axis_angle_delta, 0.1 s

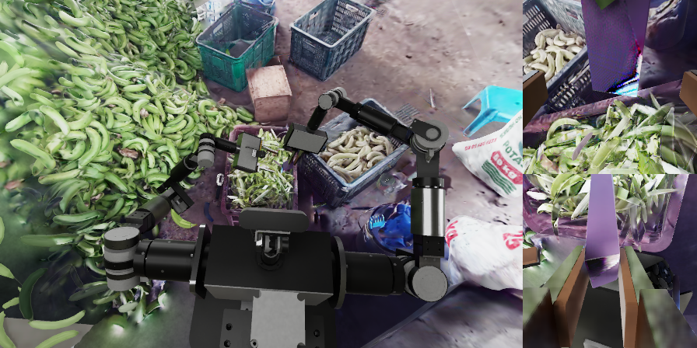R 445 -79 523, -27 29 -92, 0 -95 -31, 15. L 450 1 507, 8 -84 -54, -95 10 -29, 74. Camera -198 18 1527, 50 2 -87, 6 -100 1

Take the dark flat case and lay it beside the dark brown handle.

right position: 0.0 0.0 0.0; gripper: 0.0
left position: 0.0 -0.6 -0.3; rotation: -0.99 -0.13 0.03 0.5; gripper: 6.7
